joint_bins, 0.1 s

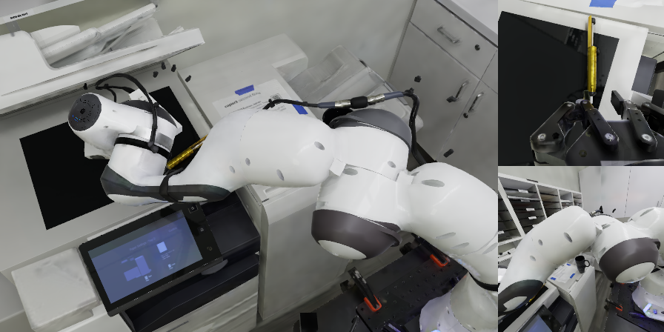R joints 52 50 -22 -69 -7 114 -64, 649 379 68, 21 -34 -91, -96 -23 -14, 40. Camera -8 529 955, 49 -30 -82, -53 -85 0

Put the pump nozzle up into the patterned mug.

126 131 128 129 129 131 128 116
